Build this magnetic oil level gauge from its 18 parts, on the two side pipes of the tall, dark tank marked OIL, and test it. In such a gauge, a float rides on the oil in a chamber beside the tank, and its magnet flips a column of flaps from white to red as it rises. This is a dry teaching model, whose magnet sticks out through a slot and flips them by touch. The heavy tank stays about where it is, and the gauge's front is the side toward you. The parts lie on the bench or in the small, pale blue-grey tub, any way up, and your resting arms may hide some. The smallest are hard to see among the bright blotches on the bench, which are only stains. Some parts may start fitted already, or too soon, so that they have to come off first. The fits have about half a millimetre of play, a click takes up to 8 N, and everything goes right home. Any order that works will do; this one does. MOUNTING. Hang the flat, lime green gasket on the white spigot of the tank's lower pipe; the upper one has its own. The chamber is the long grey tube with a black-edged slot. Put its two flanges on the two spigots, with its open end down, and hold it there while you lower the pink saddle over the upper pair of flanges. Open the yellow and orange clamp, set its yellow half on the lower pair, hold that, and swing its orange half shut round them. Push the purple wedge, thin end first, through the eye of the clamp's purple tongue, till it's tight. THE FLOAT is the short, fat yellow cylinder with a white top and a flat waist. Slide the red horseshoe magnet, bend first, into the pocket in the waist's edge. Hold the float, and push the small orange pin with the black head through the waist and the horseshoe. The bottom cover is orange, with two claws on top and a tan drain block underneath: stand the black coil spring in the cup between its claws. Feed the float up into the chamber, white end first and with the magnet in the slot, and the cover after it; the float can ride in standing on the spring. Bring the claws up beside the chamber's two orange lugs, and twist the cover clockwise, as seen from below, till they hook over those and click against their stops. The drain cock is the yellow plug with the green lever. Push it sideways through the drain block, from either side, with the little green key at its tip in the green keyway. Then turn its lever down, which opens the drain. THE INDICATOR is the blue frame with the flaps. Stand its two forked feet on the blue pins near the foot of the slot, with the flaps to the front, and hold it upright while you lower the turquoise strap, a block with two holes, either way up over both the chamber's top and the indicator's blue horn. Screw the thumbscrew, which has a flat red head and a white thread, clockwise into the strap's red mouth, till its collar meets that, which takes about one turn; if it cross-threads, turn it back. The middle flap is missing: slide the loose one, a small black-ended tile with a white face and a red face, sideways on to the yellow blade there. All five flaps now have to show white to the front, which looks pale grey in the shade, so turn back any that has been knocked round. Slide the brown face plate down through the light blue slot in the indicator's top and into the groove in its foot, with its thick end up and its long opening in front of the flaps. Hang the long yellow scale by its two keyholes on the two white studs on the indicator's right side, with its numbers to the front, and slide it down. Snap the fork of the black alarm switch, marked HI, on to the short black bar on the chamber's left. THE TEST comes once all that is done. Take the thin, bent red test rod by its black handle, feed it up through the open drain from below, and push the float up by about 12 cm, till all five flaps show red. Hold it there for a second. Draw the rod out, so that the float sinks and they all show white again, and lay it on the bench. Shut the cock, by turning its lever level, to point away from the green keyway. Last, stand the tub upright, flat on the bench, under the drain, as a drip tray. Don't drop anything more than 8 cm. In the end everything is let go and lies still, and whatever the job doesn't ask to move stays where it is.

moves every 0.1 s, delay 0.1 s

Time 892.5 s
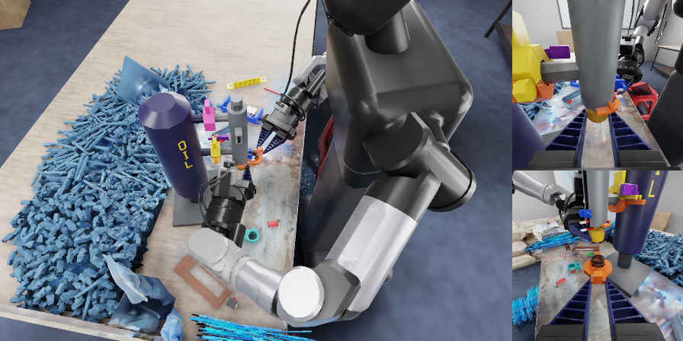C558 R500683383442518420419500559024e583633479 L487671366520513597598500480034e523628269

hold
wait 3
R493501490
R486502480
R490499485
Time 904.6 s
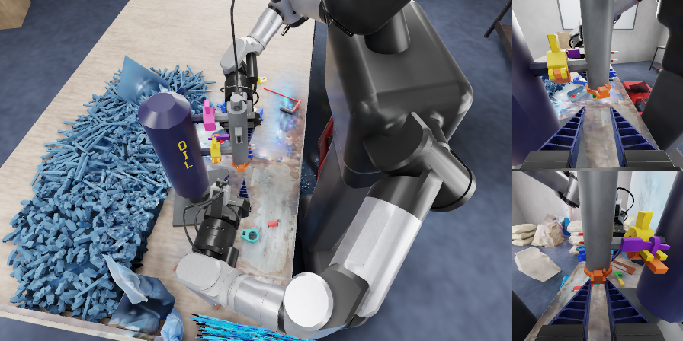C558 R486667371509515402400499491024e522619480 L484669352520513597598500480043e525624266

R497500499500493500490
R500500500500500500490
R500500500500500500490
hold
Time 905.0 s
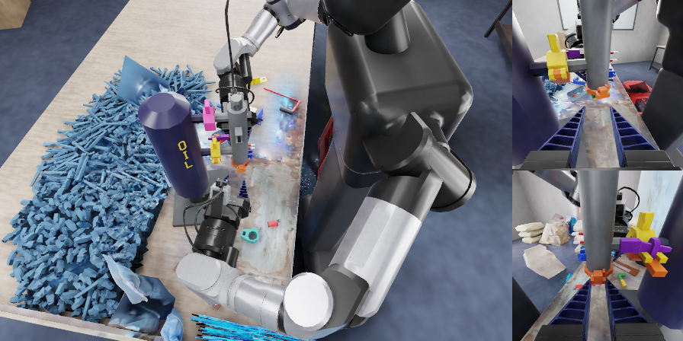C558 R486667371515515402401499485024e519619478 L484669352520513597598500480043e525624266

hold
hold
hold
R500500499500500500514
R500500500500500500509
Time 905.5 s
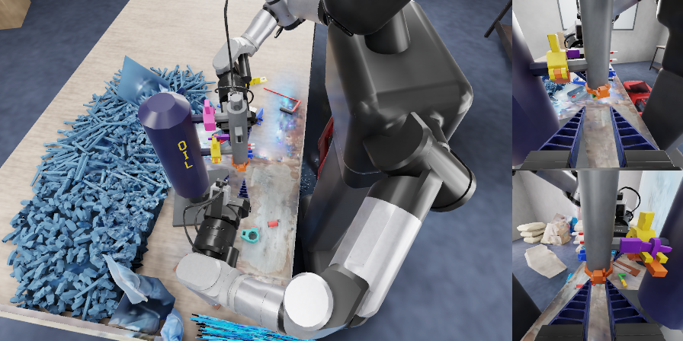C558 R486667371516515402401499484025e519619478 L484669352520513597598500480043e525624266

R500500500500500500507
hold
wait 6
R498499511 L499500500497493497500
R496497522 L499501499494486494500
